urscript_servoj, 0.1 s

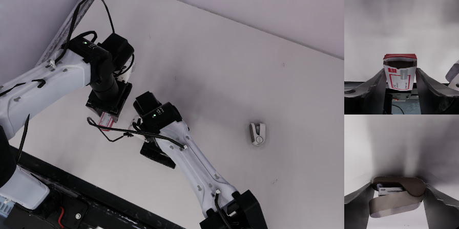R joints 55 142 122 -71 1 -37, 272 47 13, 0 -3 -100, 100 4 -1, 66. L joints -8 102 75 -64 0 -12, 280 259 80, -1 0 -100, 6 -100 0, 37. Camera 143 11 759, 29 12 -95, 40 -92 1
servoj([0.9600, 2.4729, 2.1257, -1.2479, 0.0163, -0.6446]) # right
rq_move(75) # right
servoj([-0.1468, 1.7830, 1.3081, -1.1213, -0.0057, -0.2012]) # left
rq_move(154) # left

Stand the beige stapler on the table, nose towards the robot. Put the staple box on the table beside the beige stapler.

servoj([0.9589, 2.4756, 2.1398, -1.2561, 0.0031, -0.6409]) # right
rq_move(87) # right
rq_move(166) # left
